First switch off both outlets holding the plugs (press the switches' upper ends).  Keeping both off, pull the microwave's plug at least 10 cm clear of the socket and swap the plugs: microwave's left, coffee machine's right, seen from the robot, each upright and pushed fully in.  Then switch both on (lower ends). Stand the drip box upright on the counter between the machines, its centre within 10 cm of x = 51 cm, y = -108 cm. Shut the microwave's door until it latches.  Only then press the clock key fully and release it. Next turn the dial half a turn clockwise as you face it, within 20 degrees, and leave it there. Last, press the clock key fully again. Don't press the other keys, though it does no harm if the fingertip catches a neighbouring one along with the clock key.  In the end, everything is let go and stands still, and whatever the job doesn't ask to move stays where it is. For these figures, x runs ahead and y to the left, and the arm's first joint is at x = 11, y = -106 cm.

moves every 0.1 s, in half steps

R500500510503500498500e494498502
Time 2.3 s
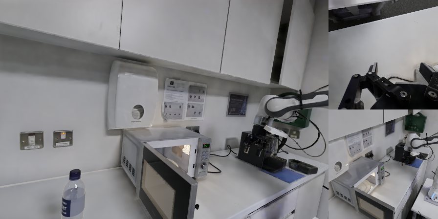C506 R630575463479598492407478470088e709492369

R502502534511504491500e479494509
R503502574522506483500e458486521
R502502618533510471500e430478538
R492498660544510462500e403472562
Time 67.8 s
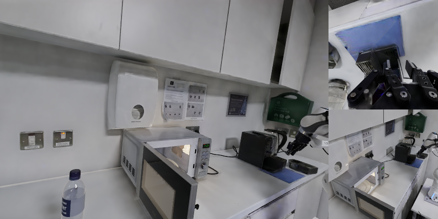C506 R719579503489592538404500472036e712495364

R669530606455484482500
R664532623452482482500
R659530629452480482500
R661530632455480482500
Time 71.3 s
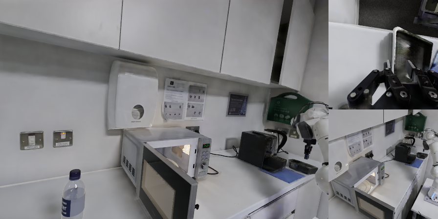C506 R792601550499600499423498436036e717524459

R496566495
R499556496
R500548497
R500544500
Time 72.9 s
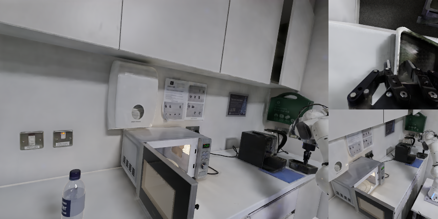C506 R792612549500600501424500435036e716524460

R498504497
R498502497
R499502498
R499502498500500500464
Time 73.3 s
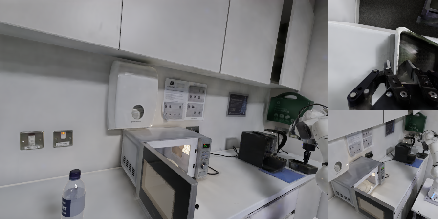C506 R792612549500600500424500435036e716524459

R499502498500500500464
R499504498500500500466
R503504500499500498476
R503506500499500498485
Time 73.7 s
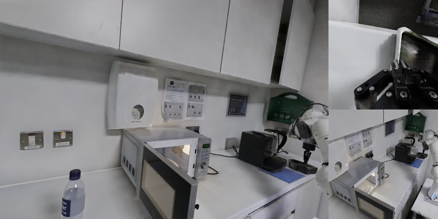C506 R791611549500600501424500435006e715524459

R503508500499500498493
R503508500499500498495
R503508500499500498495
R503508500499500498495
R503508500
R503508500
R503508500
R503508500
R503476500
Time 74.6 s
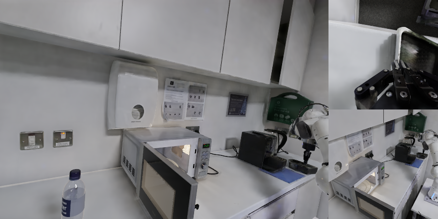C506 R791611549500600501424500435005e715523459

R502444499
R490432465
R480422429
R456430387
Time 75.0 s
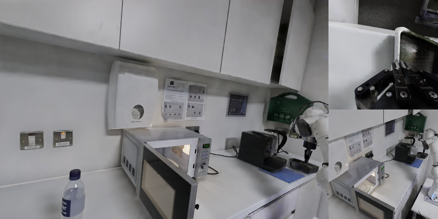C506 R790607545499600500424500435004e713519456

R435440357
R400452355e445354344
R369462361e454362324
R346466374
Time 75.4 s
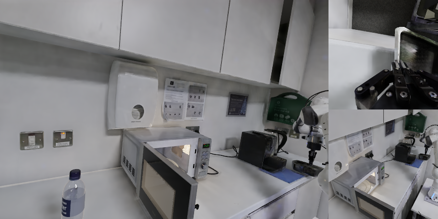C506 R778604526500600497425498434004e705503441

R333466387506502501496
R331464400507502499496
R334464407509502498496
R338462422510504497496
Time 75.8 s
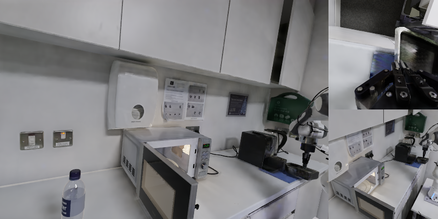C506 R752605511498600495426495433004e702491418

R340460433512504496496
R342460447512506496496
R344460455511506494496
R350462463511506494496
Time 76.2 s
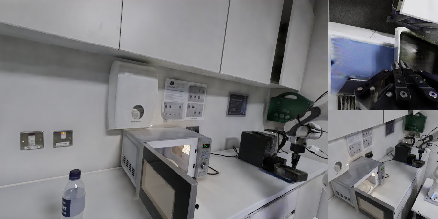C506 R724604501497600496426495433004e703487399

R355462469509508493496e494500403
R362464474509508493496e489502419
R366466479511508491496
R368470485509510493496
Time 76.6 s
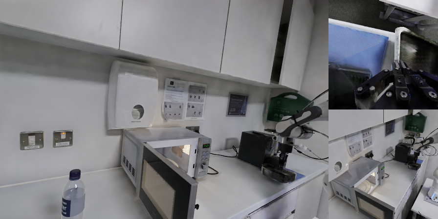C506 R699604494498600496427496432004e701487389

R366472489511510494496
R360472494510510497496
R354472499510510500496
R352472500508510501496
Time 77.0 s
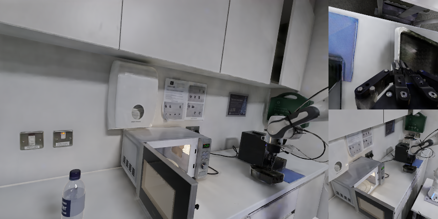C506 R676605489500600497427498432004e700487386

R353474502508510501496
R388488510507510499496
R421504517507510499496
R460518527506510501496
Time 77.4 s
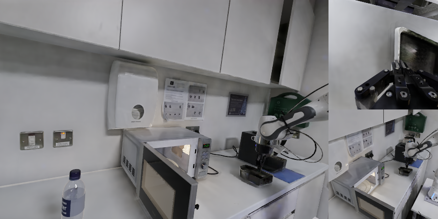C506 R659607485500600498427499432004e698487387

R483526534506510501496
R493522536506510501496
R495514535506510501496
R495502535504510499496
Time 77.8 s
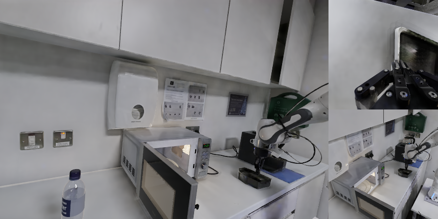C506 R658611485500600499427499432005e697487390

R496500531504510499496
R496500531504510499496
R496500531504510499496
R496500531504510499496
R496500531504510499496
R496500531504510499496
R496500531504510499496
R496500531504510499496
R496500531504510499496
R496500531504510499496
R496500531504510499496
R496500531504510499496
R496500531504510499522
R496500531504510499522
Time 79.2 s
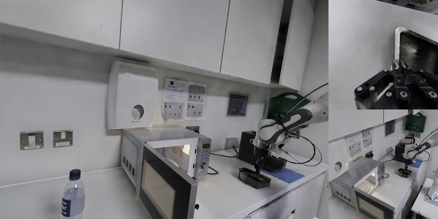C506 R658611485500600499427499432005e696487390

R496498531504508499521
R498496527502506499512
R499496521
R501496520
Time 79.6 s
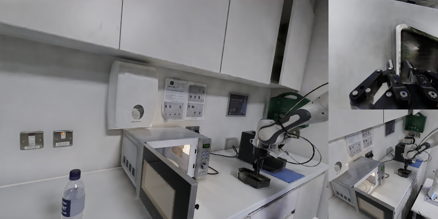C506 R657612487499600500424500434027e696487391

R502496516
R503496513
R503496508
R504496505
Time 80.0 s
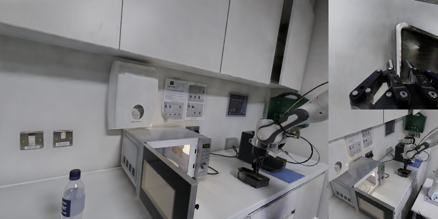C506 R657611489499600500424500435027e695487393

R504496502
R504496499
R504458499
R504420499
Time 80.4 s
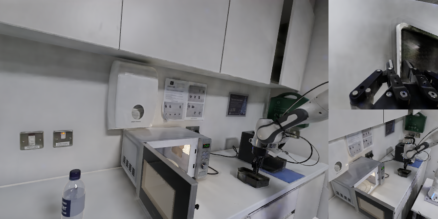C506 R657611489500600500424499435027e695487392

R493390488500492497500
R480372475502482499500
R455382444504462499500
R435400419504444499500
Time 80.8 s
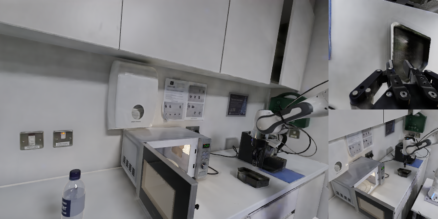C506 R654598488500600499427499432027e697487387

R415420394503426500500
R404432380503416500500
R400440375501412502500
R399444373501410502500
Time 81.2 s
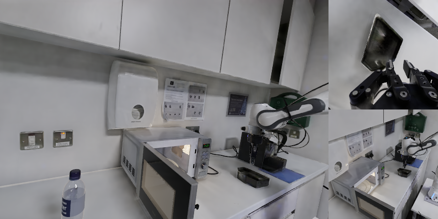C506 R639589474503600500457501410027e702489379

R401446372500410503500
R399446373498410504500
R398442375497410502500
R396440376497410502500
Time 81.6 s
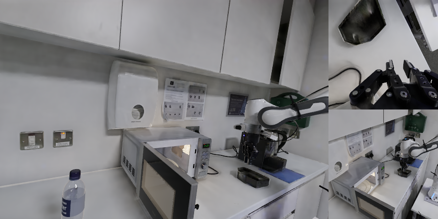C506 R621583455504600503504503400027e707490377

R394440377495412504500
R394440377494412502500
R392442377494420502500
R387444378491426502500
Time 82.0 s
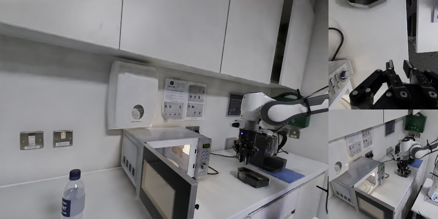C506 R605576438503600505544503410027e707489378

R382444374491440502500
R379444374490450503500e450490524
R374442370488466504500
R373440369488478507500
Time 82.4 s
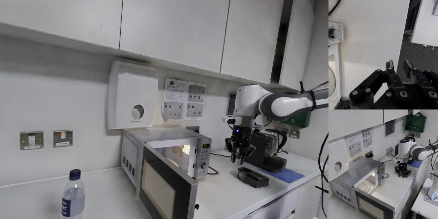C506 R587570420500600504562503422027e701488382

R370438366488490507500
R368436363488502507500
R367436358488508507500
R365436357485510507500
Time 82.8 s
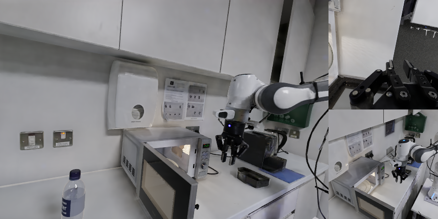C506 R568563400495600500562504422027e690488386

R365436357485512507500
R365434359487512506500
R364434365489512506500
R364436368492512506500
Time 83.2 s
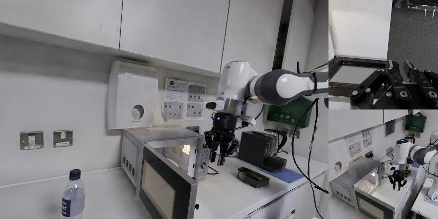C506 R549555380490599494557501418027e675489391

R360444379493520508500
R358454386493528508500
R354470404493542511500
R350484418493552513500
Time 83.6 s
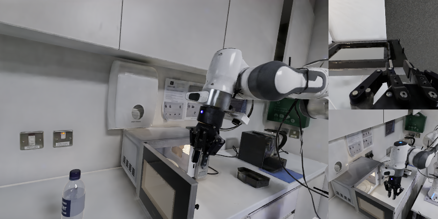C506 R528551364483598493542501409027e657496396

R356498431491558515500e371582498
R359504438494560518500e379586483
R392526451494544515500
R425542460494528512500
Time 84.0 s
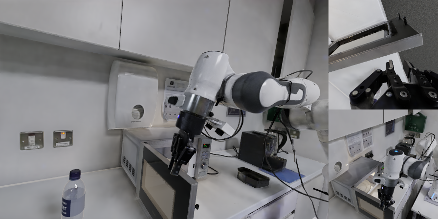C506 R510557358476597496516500401027e641506396

R459558471497512510500
R482564481501506507500
R496538485505500506500
R507514489507500505500
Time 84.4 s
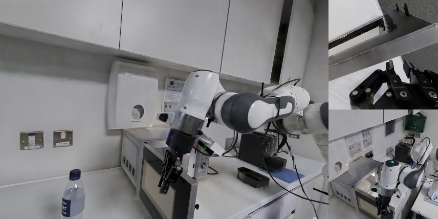C506 R505569356475597494511496401027e637510396

R509490493508498507500
R509478495508498507500
R510476497508498507500
R510476497508498507500
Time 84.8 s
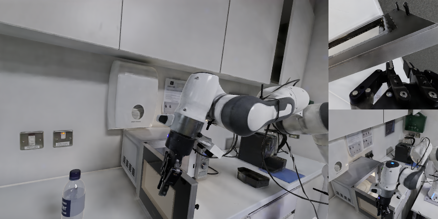C506 R505569355474596494511497401027e637510396

R512480496507498505500
R515484496505498503500
R512492498
R506498501
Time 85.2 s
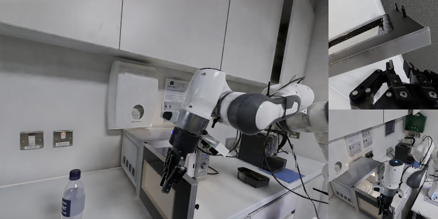C506 R507566354472596496512499401027e639508396

R500502503
R497504502
R496504501
R496502498
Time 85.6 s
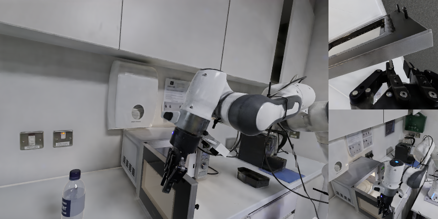C506 R507567355472596497512500401027e640508396

R496500495
R496500495
R496500495
R498500497
R496500498
R496500498
R511500504500502500473
R527500512498504501473
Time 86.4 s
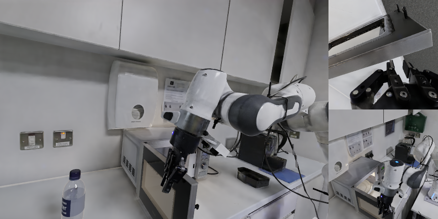C506 R507567355472596497511500401020e640507396

R556500525498506501476
R587500538500510503485
R623498561499520506494
R650496580500530510500
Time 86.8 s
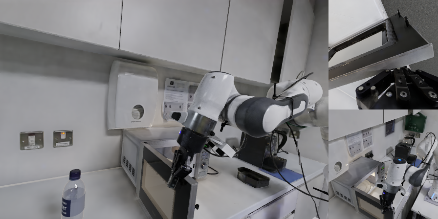C506 R513566359468595496506498400000e649501396

R666500603503540513500
R676506618507546515500
R673512633510550515500
R663512641509552518500
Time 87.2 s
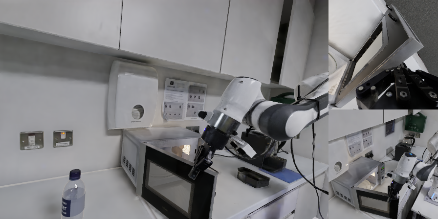C506 R531565373461592503487498401000e672490391

R648512651509552518500
R633510655511552520500
R615510657511552520500e623504417
R600510658509552518500e597512423
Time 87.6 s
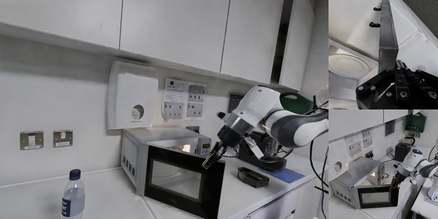C506 R546565396455587518462500407000e691488383

R581512660509550518500
R567514661511550517500
R547516659514548517500
R533516660517548515500
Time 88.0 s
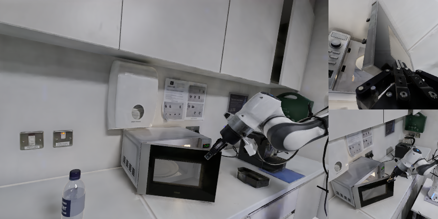C506 R553565417453583531443498418000e697489377

R518516657518546513500
R504516656517546512500
R493514633515540509500
R483514611512534508500
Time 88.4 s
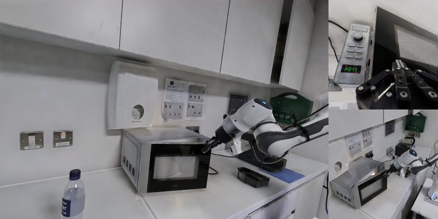C506 R556567443457575550424500435000e690490374

R474510587508526507500
R469506573507522505500
R473504547502514503500
R478504527501506502500
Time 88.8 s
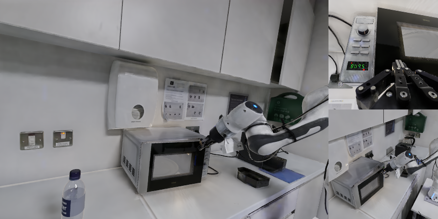C506 R553567453461572557417499444000e683490375

R487504513
R491504507
R494504505
R494504505
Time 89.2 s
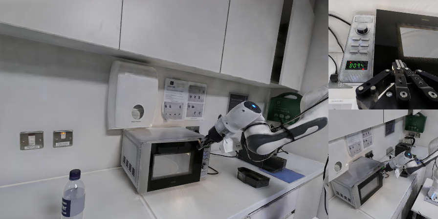C506 R552567453461572557417499444000e682490376

R494504505
R495504504
R497504502
hold
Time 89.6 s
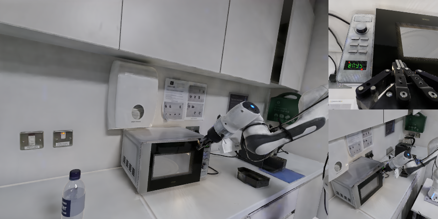C506 R551568454461572557417499444000e681490377

hold
hold
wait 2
R499498511502504499500
R495498522
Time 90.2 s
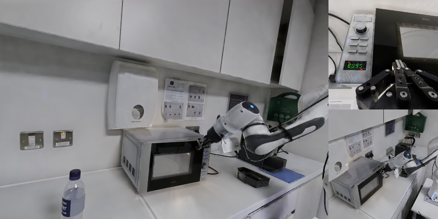C506 R551568455461572558417500444000e680490377

R489498532503506500500
R486498537501508502500
R483500539501508502500
R482496545501508502500
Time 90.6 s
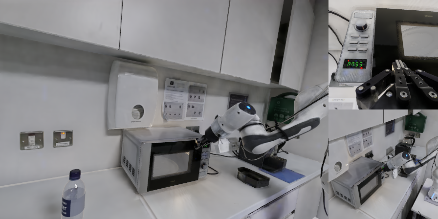C506 R550568458463570560415500447000e678490379

R486494540
R489494534
R493494526
R495494522
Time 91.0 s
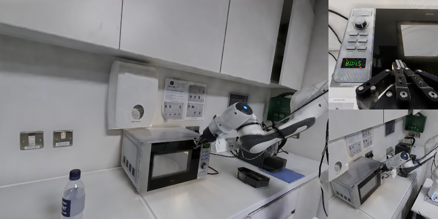C506 R548568459464570561414500449000e677490381

R497492522
R497492522
R497492522
R497492522
R497492522
R497492522
R497492522
R497492522
R497492522
R510492503
R522492480
R538498470
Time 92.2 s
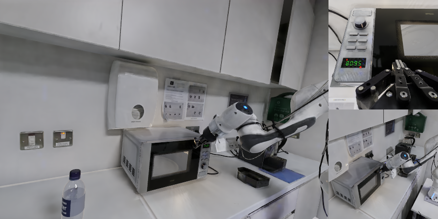C506 R549568459464571561414499449000e677490381

R550508460501500502500
R565528476508498504500
R576542499514498504500
R584556522516500508500
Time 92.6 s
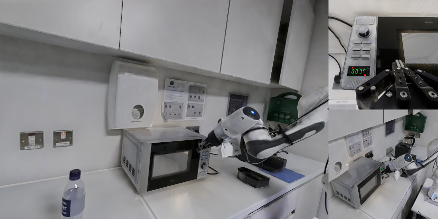C506 R554572456462569561415499448000e679491374

R588560537519502511500
R587564545522502511500
R587566545522502511500
R573552544522502508500
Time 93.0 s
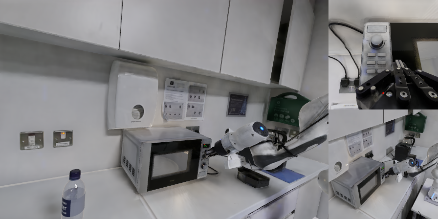C506 R564583461458564565415498447000e674495365

R559538542521504507500
R539516530517504505500
R525500518514502504500
R515492509510502503500
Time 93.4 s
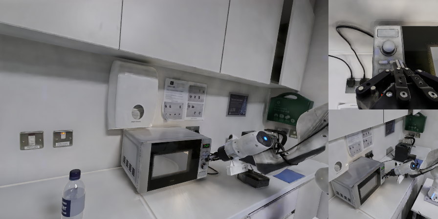C506 R569587465459560569414499449000e666501357

R511490504507500502500
R508492504
R510494503
R508494504
